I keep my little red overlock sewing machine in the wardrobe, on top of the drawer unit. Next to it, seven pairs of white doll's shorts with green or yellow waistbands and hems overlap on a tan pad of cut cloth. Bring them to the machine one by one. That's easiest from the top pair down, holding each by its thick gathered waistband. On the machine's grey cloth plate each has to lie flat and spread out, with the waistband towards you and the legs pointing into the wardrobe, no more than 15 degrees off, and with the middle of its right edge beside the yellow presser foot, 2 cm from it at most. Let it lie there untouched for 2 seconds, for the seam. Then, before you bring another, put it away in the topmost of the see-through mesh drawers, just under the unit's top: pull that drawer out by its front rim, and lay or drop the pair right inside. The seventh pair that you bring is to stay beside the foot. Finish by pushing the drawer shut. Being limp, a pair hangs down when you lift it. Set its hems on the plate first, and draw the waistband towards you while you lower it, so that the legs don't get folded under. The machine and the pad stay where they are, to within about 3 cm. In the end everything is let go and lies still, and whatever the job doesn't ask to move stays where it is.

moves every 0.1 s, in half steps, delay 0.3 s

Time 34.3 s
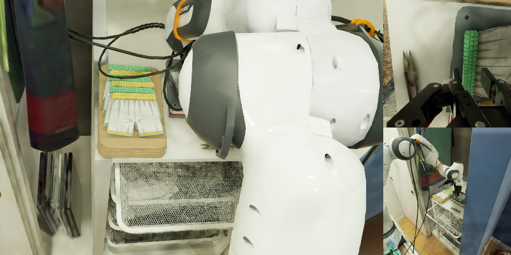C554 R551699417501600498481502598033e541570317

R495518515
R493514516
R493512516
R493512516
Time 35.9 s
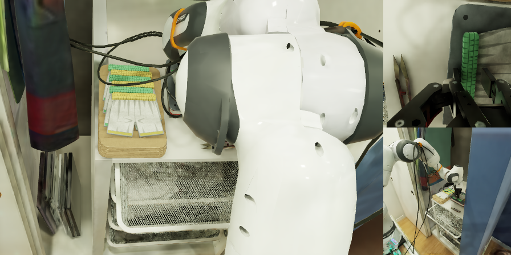C554 R551705419500600500481500598033e541573320

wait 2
R500498497498500501467
R500498497498500501467
R500498497498500501471
R500498497498500501481
R500498497498500501483
R500498497498500501483
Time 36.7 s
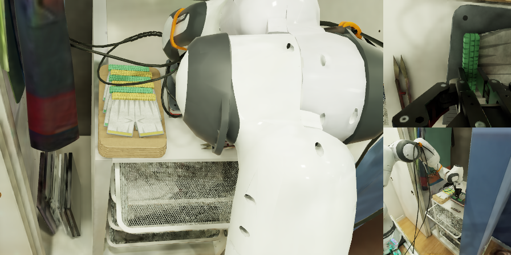C554 R551705419500600500481500598018e541573320

R500498497498500501483
hold
hold
hold
hold
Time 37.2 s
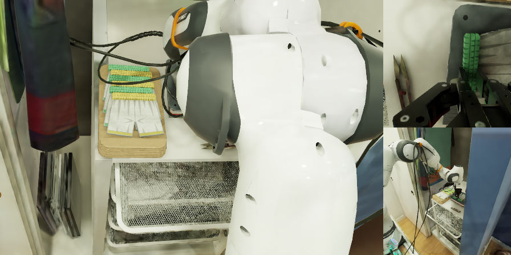C554 R551704419500600500481500598017e541573320

hold
R498486494
R498474491
R497438479
R498404467
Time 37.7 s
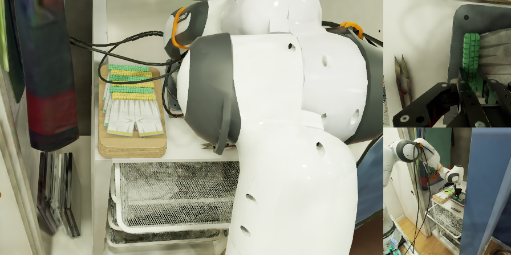C554 R551704419500600499481501598017e541573319

R497366447
R498342430
R491354397
R481378371502502493490
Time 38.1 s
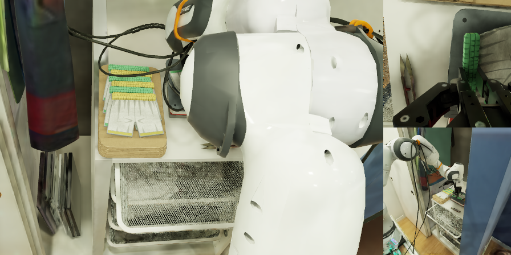C554 R550697418498600499481501598017e542569316

R464430338502506493490
R451472318502508493490
R445500307502508493490
R443510309505508493490
